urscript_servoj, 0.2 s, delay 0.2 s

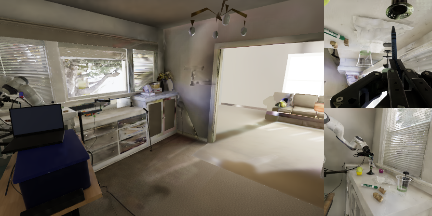R joints -69 -28 107 -107 -29 101 109, 498 251 175, 37 -74 -56, 89 46 -3, 7. Camera -2048 -81 601, 79 -56 -25, -58 -82 0
servoj([-1.2034, -0.4805, 1.8664, -1.8673, -0.5105, 1.7591, 1.9026])
rq_move(236)

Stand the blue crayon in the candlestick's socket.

servoj([-1.2498, -0.5354, 1.8981, -1.8097, -0.4501, 1.7235, 1.9351])
rq_move(255)
